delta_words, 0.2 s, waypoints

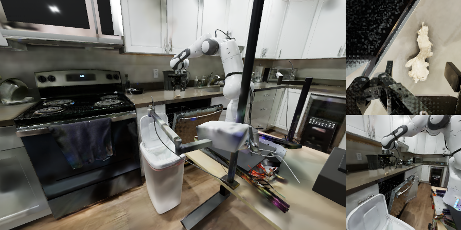R 53 249 1430, 2 100 4, -86 -1 50, 72. Camera 323, 0 34 94, 100 0 0

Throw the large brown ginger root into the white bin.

R right 1 up 1 away 6 tipnear 2 ccw 2 tipleft 1 close 1
